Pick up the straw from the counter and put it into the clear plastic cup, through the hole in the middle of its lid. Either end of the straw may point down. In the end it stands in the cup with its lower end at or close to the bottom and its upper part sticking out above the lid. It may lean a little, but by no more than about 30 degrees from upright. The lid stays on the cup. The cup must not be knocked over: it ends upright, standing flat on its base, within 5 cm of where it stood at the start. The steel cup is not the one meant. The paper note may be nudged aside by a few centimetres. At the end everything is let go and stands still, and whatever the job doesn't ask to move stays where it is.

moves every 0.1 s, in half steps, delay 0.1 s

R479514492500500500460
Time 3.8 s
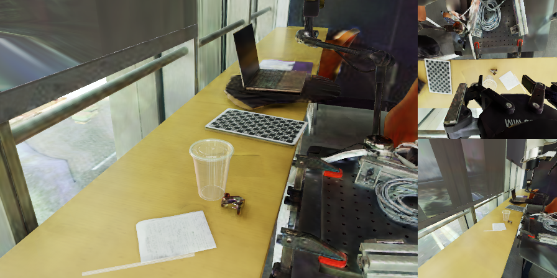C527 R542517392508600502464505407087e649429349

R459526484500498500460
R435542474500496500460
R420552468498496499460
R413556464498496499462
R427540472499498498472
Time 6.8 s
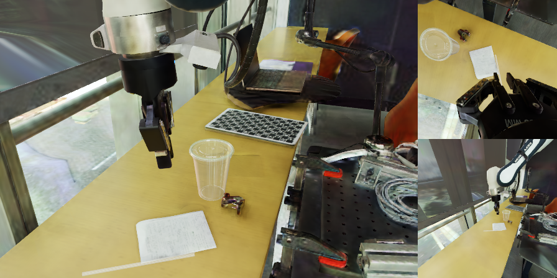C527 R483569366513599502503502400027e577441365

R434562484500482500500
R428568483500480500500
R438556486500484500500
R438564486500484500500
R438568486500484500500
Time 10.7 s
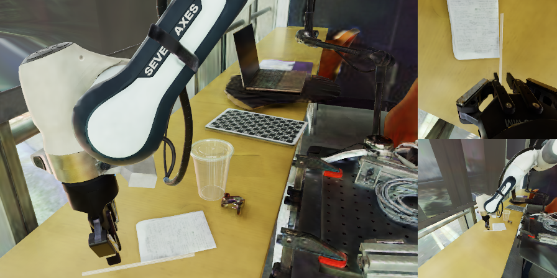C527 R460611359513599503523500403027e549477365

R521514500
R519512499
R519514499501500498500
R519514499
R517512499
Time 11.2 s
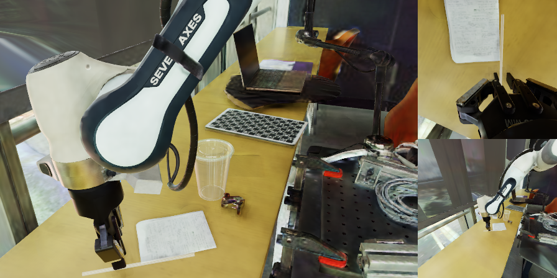C527 R462614359514599503523500403027e549478365

R515514498
R513516500
R513512500
R513512500
R511514499
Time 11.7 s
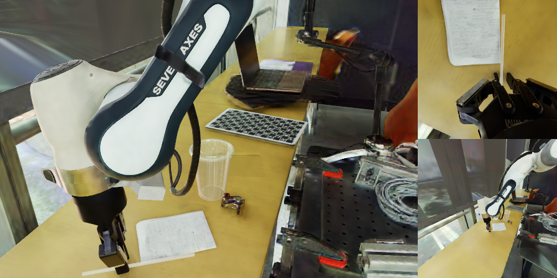C527 R463616359514599503523500403027e549479365

R511510499
R511512499
R500500500
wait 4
R501498498
R501498498500500500474
R501498498500500500474
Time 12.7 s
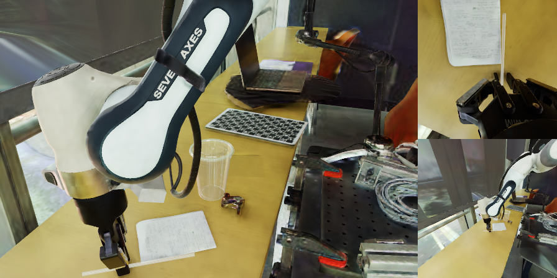C527 R463617359514599503523500403025e549480365

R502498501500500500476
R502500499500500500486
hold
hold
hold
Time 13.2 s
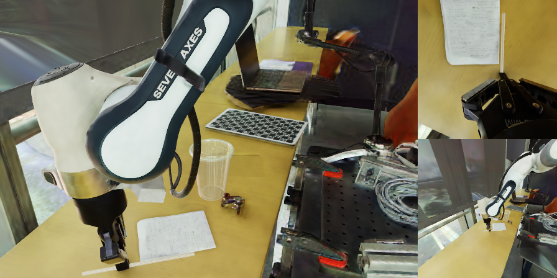C527 R463617359514599503524500403004e549479365

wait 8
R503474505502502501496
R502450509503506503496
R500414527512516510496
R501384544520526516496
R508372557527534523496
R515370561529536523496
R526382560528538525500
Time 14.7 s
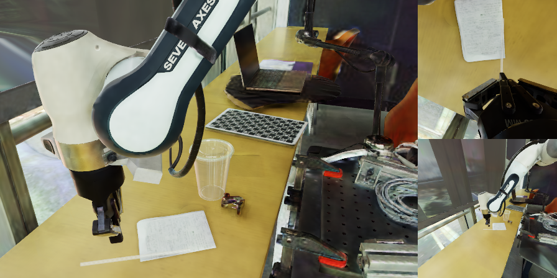C527 R460605365506599511512510401000e553470363

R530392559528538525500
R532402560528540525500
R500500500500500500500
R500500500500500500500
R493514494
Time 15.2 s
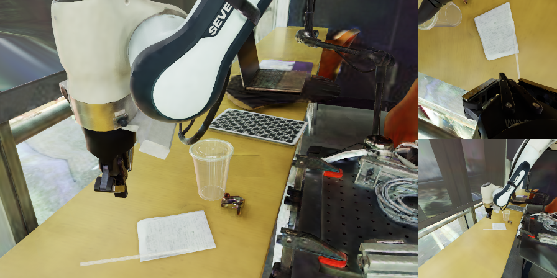C527 R462590374497597525493525403001e560458358

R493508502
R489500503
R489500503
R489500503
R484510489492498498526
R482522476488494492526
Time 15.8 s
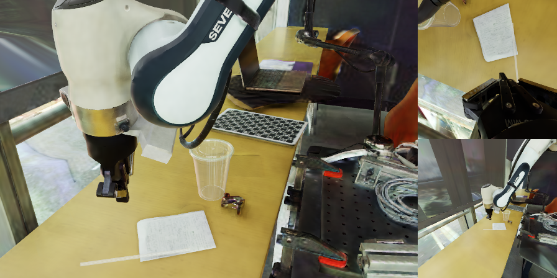C527 R462592374498597525494525403002e559459358

R482536463477486485524
R485548454471480477514
R485550458468476474500
R484548464470478476500
R484542468473480479500
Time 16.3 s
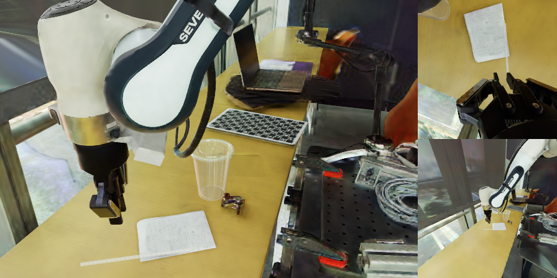C527 R461598368504599513505513401027e556464362

R487530475479486485500
R490524478484490489500
R494518479488494490500
R497516480490494491500
R497516480490496493500
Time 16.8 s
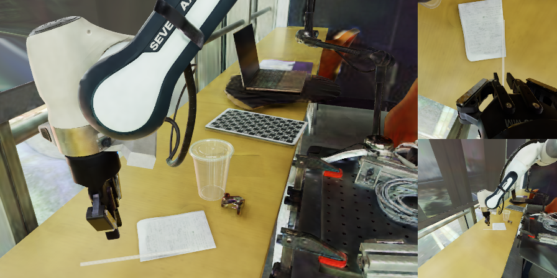C527 R459604366510599506512505401027e552471365

R499518483490496493500
R500518485490496493500
R500512487492496493500
R500506487492498493500
R500500487493498494500
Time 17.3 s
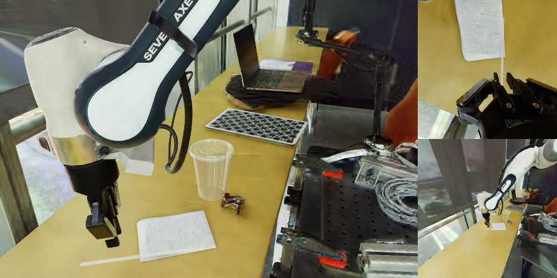C527 R459607365512599504514502401027e551474366

R502498488493498496500
R502498488493498496500
R503498490493498496500
R502498492495498496500
R501498496
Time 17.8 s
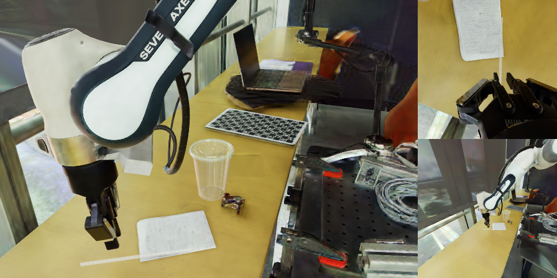C527 R459607364513599502515500401027e550475366

hold
hold
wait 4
R500506500
R502512501
R502514501
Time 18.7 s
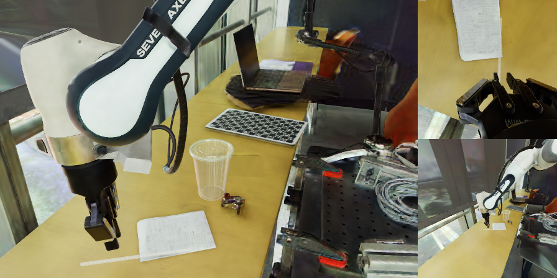C527 R459607363514599501515499401027e550476367

R502518501
R500520500
R498520499
R496520501
R494520500
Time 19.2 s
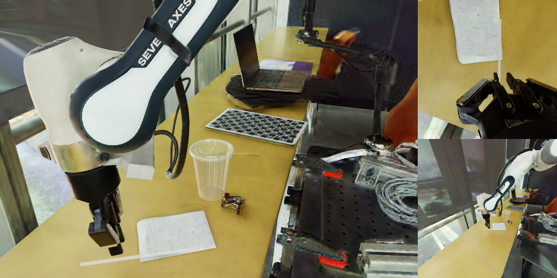C527 R461610363515599501515498401027e550477367

R493520502
R493520502
R493522502
R493520502
R493522504
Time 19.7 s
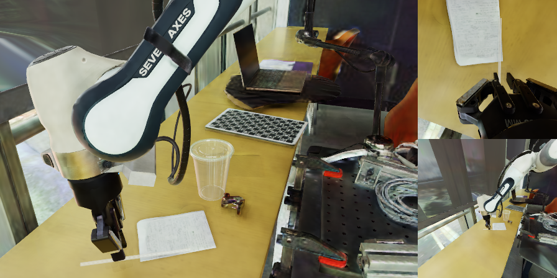C527 R461613363516599500515498401027e549479367

R493522504
R493524504
R492524506
R492518506
R492518506
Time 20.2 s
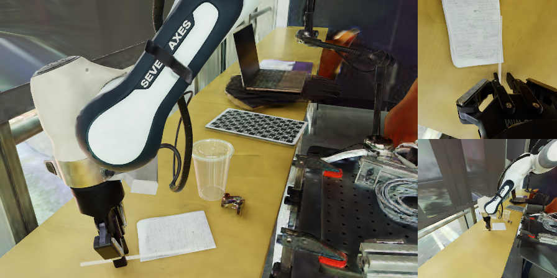C527 R462616362516599500515497401027e548481367

R491518508
R491522508
R493526508
R493526508
R500500500500500500500
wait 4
R500498500
R500498500500500500474
R500498500500500500474
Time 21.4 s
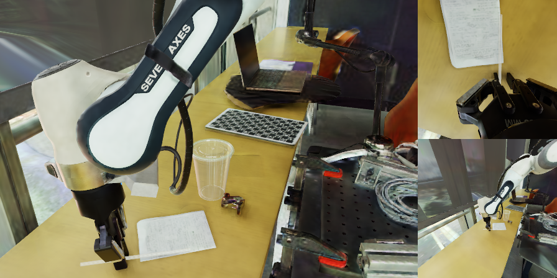C527 R462617362516599500515497401026e548481367

R500498500500500500476
R502500501500500500486
hold
hold
hold
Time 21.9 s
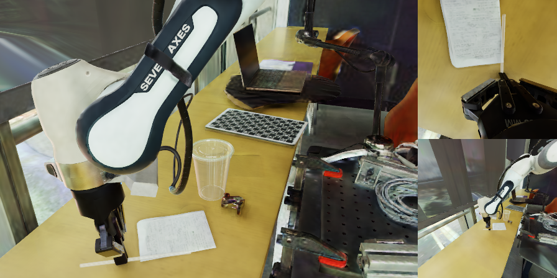C527 R462617362516599500515497401004e548481367

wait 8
R501474504504502501496
R502448509505504504496
R502412528514516510496
R505380547524528518496
R511370562530536524496
R518370566536538525496
R527382562538540526496
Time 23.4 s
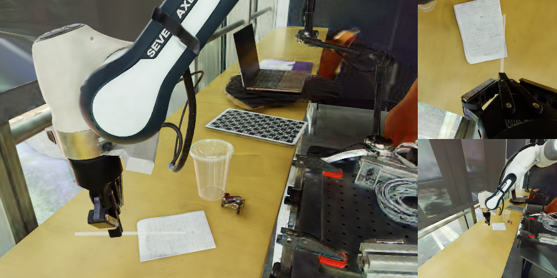C527 R459604369509599506503506400004e552471365

R532392562538540528496
R534402560538540528496
R537406559537540530496
R537408559537540530496
R536410555535538531496
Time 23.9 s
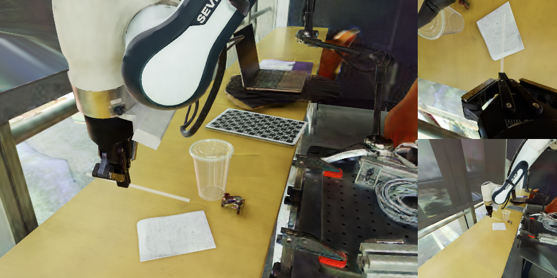C527 R462586381499596528477526406004e561456358

R536414553533538531496
R538416549533538531496
R538420547532538533496
R539424545532538533496
R540428539532536533496
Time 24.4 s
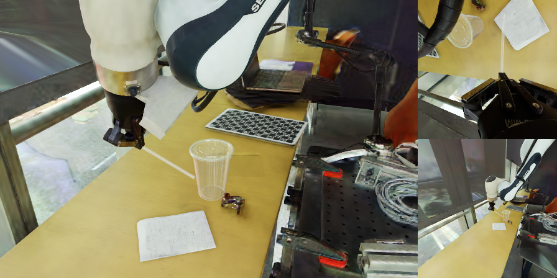C527 R468573393493587549450540423004e569448351

R543432538533536531496
R545434537533538531496
R545436532533538531496
R543438530533536531496
R543442525533536531496
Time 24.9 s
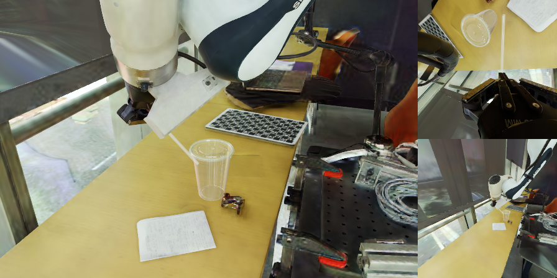C527 R475563402494574567427543446004e574445345

R543446523533536531496
R542450519535536531496
R541454516535534531496
R538458513536534532496
R534464510536534532496
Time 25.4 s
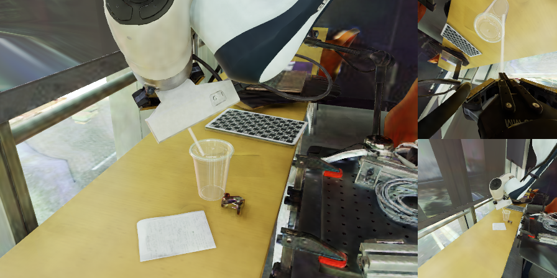C527 R484556407502559581411538475004e576444340

R531468507539534530496
R528474504539534530496
R523476501541532531496
R518480497541534531496
R515484492539534530496
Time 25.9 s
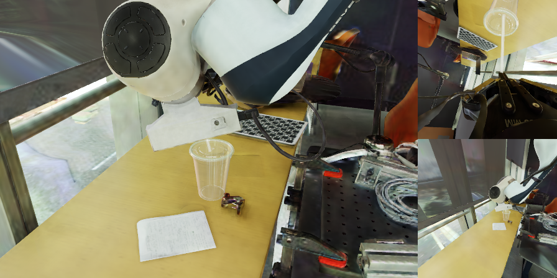C527 R494552409515542589403526504004e575447334

R502488492530524524496
R496492493527520523496
R495492494525516520496
R497492495523518520496
R496492493521516519496
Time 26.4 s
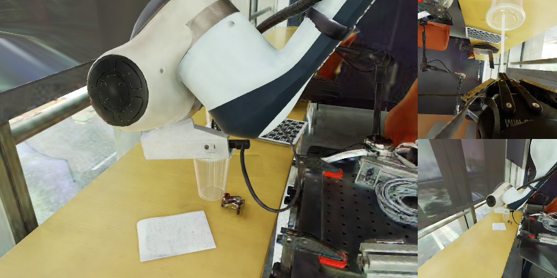C527 R499553408526531592404513523004e571453328

R495494494520514518496
R495496496520512516496
R492498498517508513496
R487496496514504510496
R483494495510502509496
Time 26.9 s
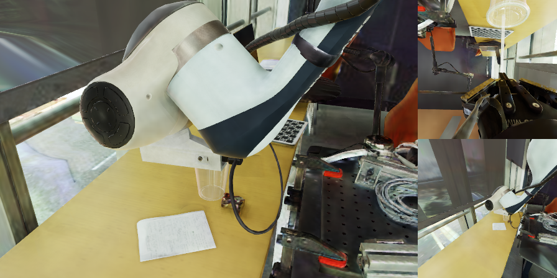C527 R502554409533525591406505533004e569458325

R481490494508500509496
R481488494506500508496
R483488493506498508496
R483488493507498506496
R485490494505498506496
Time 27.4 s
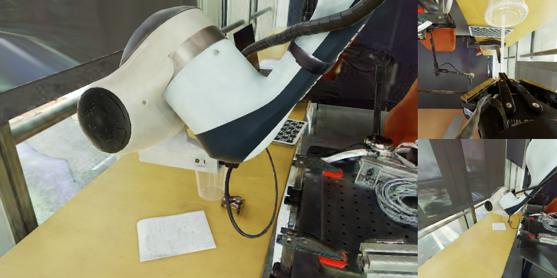C527 R501554409533524591406503534004e568459324

R489494495
R494498498
hold
hold
hold
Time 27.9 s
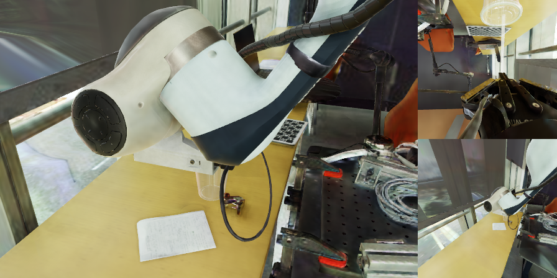C527 R500553408532523592406500533004e568460323

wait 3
R506500521
R510502536
R512502543
R513510546
R510516543
